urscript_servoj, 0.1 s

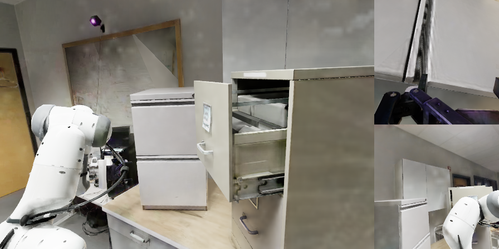R joints 12 29 41 -120 -105 90 36, 574 301 278, 87 -47 -16, -25 -14 -96, 87. Camera -166 -561 772, 81 54 -23, 55 -84 -5
servoj([0.2125, 0.5047, 0.7079, -2.1028, -1.8380, 1.5762, 0.6198])
rq_move(1)

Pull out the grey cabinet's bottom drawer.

servoj([0.2177, 0.5021, 0.6966, -2.1087, -1.8407, 1.5812, 0.6473])
rq_move(0)
